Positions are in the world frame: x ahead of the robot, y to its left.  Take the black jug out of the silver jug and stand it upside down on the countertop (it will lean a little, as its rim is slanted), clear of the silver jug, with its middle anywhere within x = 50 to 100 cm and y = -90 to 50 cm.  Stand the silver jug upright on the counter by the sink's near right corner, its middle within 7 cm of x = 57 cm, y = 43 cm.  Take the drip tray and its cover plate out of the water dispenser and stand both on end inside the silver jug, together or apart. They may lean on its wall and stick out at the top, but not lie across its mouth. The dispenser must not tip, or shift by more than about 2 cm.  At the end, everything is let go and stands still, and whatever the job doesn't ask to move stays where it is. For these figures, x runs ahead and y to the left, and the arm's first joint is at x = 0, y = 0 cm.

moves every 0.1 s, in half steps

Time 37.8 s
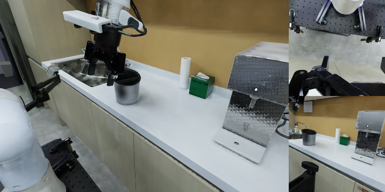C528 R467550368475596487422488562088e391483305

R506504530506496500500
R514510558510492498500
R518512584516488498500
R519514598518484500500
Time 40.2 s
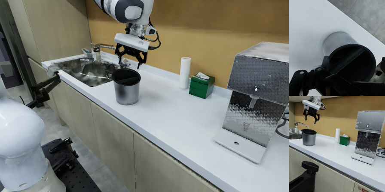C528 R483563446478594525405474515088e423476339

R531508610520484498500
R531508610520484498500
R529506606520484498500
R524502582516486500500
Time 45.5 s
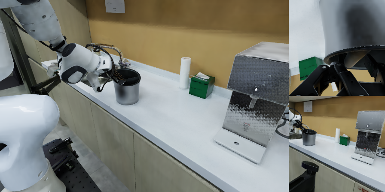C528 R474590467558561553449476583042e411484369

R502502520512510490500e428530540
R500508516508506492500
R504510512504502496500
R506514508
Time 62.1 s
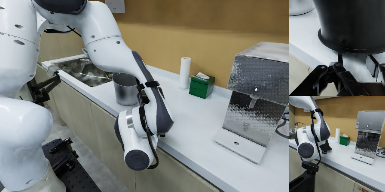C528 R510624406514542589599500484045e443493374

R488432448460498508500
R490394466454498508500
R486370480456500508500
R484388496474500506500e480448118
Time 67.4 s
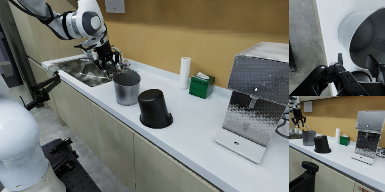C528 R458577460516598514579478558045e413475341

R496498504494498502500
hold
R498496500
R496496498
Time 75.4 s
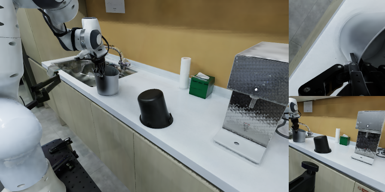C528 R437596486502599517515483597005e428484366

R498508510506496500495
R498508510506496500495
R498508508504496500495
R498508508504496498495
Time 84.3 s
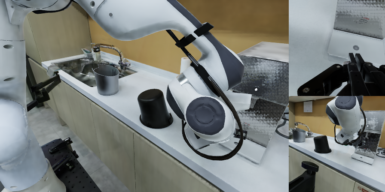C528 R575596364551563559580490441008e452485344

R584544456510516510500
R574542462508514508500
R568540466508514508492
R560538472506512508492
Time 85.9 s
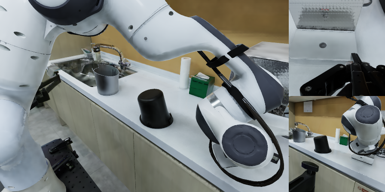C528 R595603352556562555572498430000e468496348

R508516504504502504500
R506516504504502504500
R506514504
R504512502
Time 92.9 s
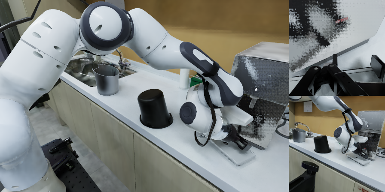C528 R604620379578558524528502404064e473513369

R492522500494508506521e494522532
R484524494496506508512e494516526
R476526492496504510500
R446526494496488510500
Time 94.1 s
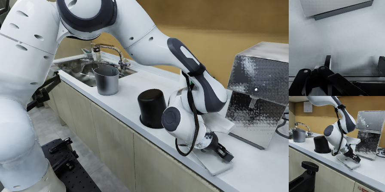C528 R580625371569567529539500408081e464501365

R410488476504494494500
R426486482504496494500
R452480490502496494500
R474476498502498492500
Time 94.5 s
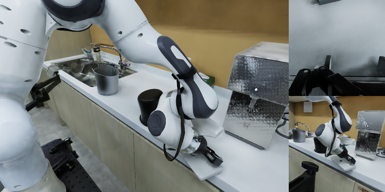C528 R570625367568567530540501408081e459495362

R480444488508498496500
R476418472514496498500
R466418448522496502495
R456428430528498506495
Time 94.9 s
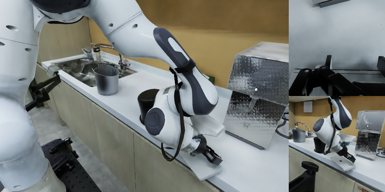C528 R566619363566568534541505409077e455490356

R448442420532498508500
R456460444528498504500
R456466450528498506500
R454468452530496506500
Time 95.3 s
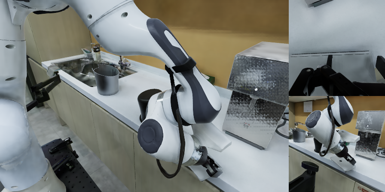C528 R559615351562567541541518410075e450484345

R450468444532496510500
R464470454526498504500
R462466448526498504493
R460466446528498506493
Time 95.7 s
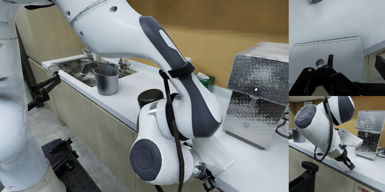C528 R552613342557566549540530414071e447482338

R458466442530496508500
R468466450526498504500
R472468454524500504500
R476470464522500502500
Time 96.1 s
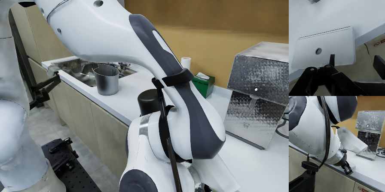C528 R546611333553563557538542418068e445480333

R480472468520498502500
R484474472518498502500
R490474474514498500500
R494476478512500500500
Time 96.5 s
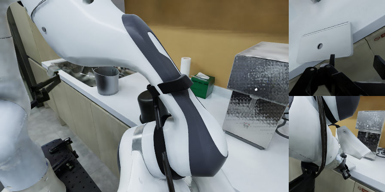C528 R543610329551561561537548421068e444480330

R496476482512500498500
R496476482512500498500
R496476482510498498500
R496478480510498498500
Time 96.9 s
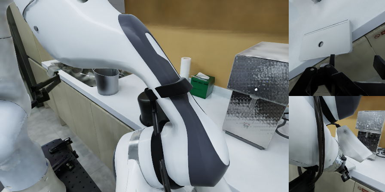C528 R541609327549560563537552423068e444480329

R500478484508500496500
R504480488508500496500
R508482492506500496500
R508482494506500496500
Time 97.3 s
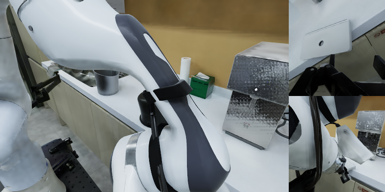C528 R540609326549559564536553423068e444480329

R508482494504500494500
R508484494504500494500
R508484494504500494500
R508486494
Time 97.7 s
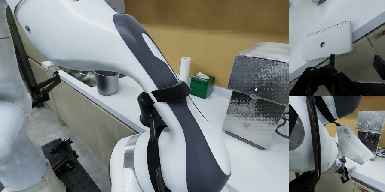C528 R541608326550557565536554424068e444480328

R508490496
R506496498
hold
hold
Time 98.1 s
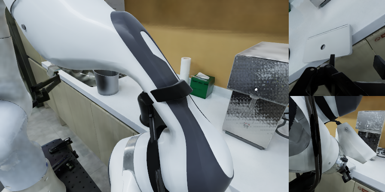C528 R542606325551556565537554425068e443480328

R500504502
R500504502
R500504502
R500504502
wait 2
R500504498
R500504498
R502514500514500510500
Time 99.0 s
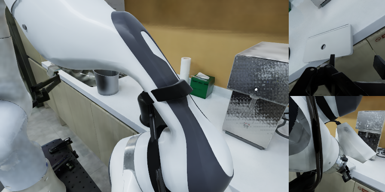C528 R541606326550556566538554425068e445480328

R504524502528498518500
R508534502540498524494
R514544496544496530494
R516552496544496534495
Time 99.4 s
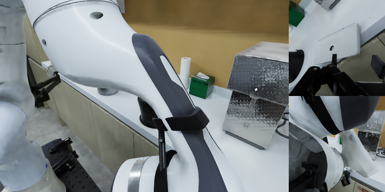C528 R541608327546545577534571438062e454485328

R520556498546494534500
R520556502546494534500
R522552502548494534500
R524550502548494534500
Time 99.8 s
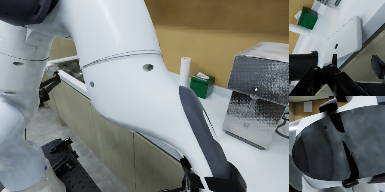C528 R541614328537531587524588458061e471497326

R526546500548496532500
R526544500548496532495
R526542500548496532495
R530542516550496532494
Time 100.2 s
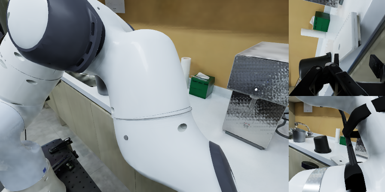C528 R543619329533514594511598482056e482510320

R534542532550494530500
R536534550536496522493
R536524554520496514495
R532510552508496510500
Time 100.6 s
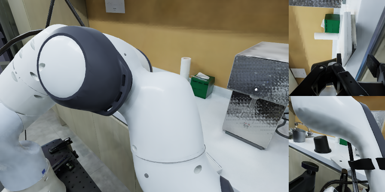C528 R546625336531500595502600499049e487521317

R530498544504496506500
R526494536500498506500
R522498530
R518500524498500506500
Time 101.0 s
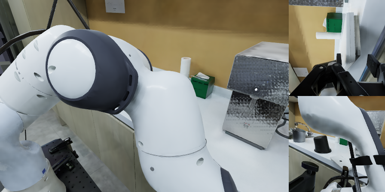C528 R548624341529498596502600501049e488522319

R516500522498502506500
R516502522498502506500
R516502522496502506500
R516504524496502508500
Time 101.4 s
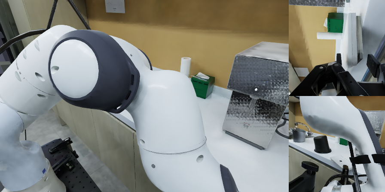C528 R549624343529497596503600502049e488522320

R514504520496502508500
R512504516496502508500
R510504510494502506500
R510504506494502506500
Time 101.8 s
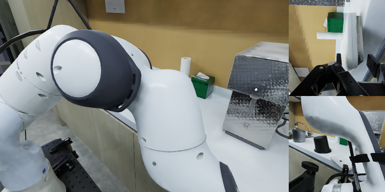C528 R550624344529497596502600502049e488522321

R510502506494502506500
R508500506496502506500
R506498506
R500496504
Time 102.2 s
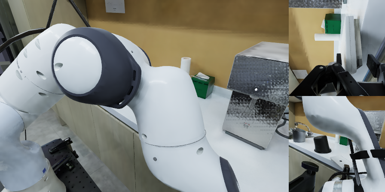C528 R551624346529500596500600500049e488521322

hold
R496498496
R496500496
hold
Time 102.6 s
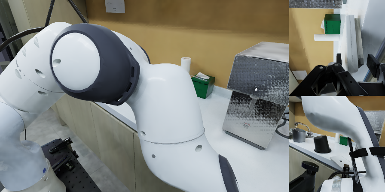C528 R551624345530500595499600500049e488520322

hold
hold
hold
R502500502500500498460
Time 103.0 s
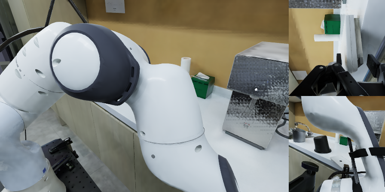C528 R551624345530500595499600500047e488520322

R502500502500500498460
R500500500500500498460
R500500500500498498465
R500500500500498498473
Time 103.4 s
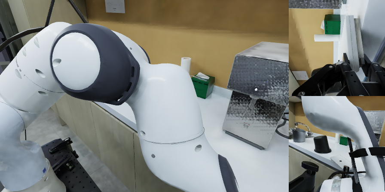C528 R551624345530500595499600500027e488520323

R500500500500498498473
R500500500500498498473
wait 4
R498468502
R496434502
R484390512494492490490
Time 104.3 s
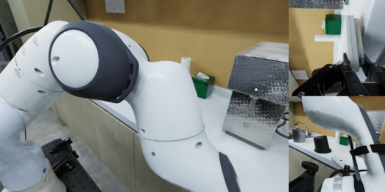C528 R552621345529500596502600499027e486518323

R472352520490484484490
R460328530486480478490
R464364526490486484490
R458368528490488484490
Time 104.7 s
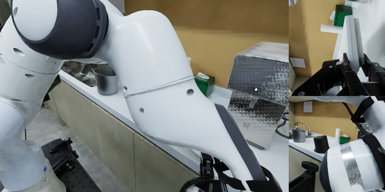C528 R550601348520503598513599494027e477504326

R454372530488488482490
R450362532486484478490
R446352542482482474490
R442346550482480472490
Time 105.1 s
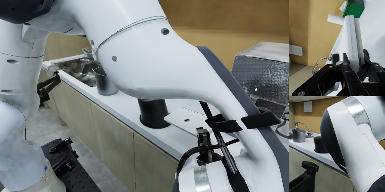C528 R545582353511508599526596489027e464492328

R434352564480480470490
R424360576480480470490
R413380592482480470490
R407396603482480472490
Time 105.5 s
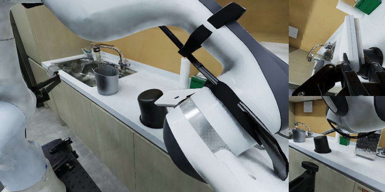C528 R537562364500518598544589484027e444480328

R411426600486484476490
R417448594488488480490
R424464584490490484490
R440480558492494490490
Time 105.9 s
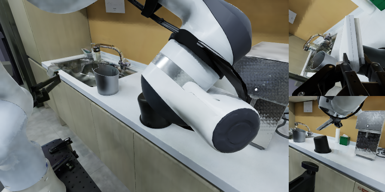C528 R527553379494524597555582483027e428476326

R444486558492494490490
R444490560492494490490
R440490572490492488490
R450492558492494490490
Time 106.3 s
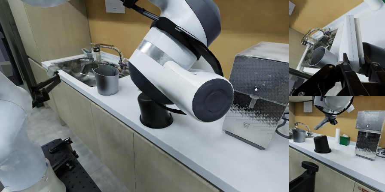C528 R520552389491528596561578483027e420475324

R448490560492494488490
R446490560492494488490
R442492568490492486490
R452492556492494490490
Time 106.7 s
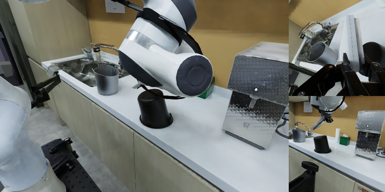C528 R513551399488533594567572483027e414475323

R450490558492494488490
R450490562494494488490
R448490570492494488490e452504498
R456490558494496490490e460504498
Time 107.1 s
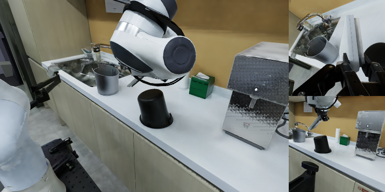C528 R506551409485539591573567484027e409475323

R458488560496496490490
R458486562496496490490
R454486572496496488490
R462488560498498492490
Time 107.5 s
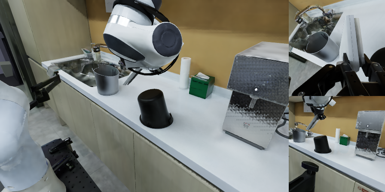C528 R499550419483543588578561486027e405476323

R460488562496498492490
R458486564496498490490
R454486572496496490490
R462486560496498492490
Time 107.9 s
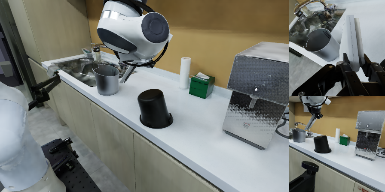C528 R492549429481548586583554488027e403476323

R462486562496498492490
R462484566496498492490
R458480576496498492490
R468480566496500494490
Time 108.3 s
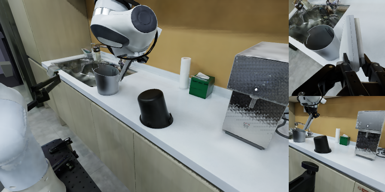C528 R485549438481552583587548490027e401476323

R468478570496500494490
R468478572496498494490
R462478582494496492490
R472482568496498496490
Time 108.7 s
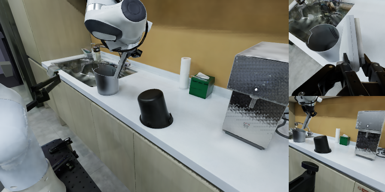C528 R478547447481556581591541493027e401476325

R472484574494498496490
R474488576494498494490
R470490586492496492490
R476492572492496494490
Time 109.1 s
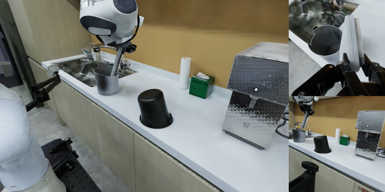C528 R472546457481559578593536496027e401476327

R474492576492496494490
R474492580490496492490
R470490588490496490490
R476490576492496494490
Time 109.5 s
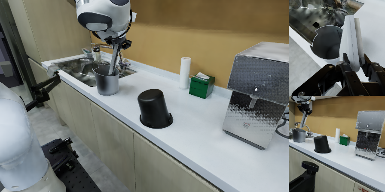C528 R465545467481564575596529499027e403476330

R474490578492496494490
R474490582492496492490
R470490590492496490490
R474490578494498494490
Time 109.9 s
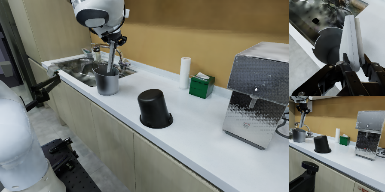C528 R459544477482568571597523503027e406475335

R472490582494496494490
R472490584492496494490
R470488590492496492490
R476488582494498494490
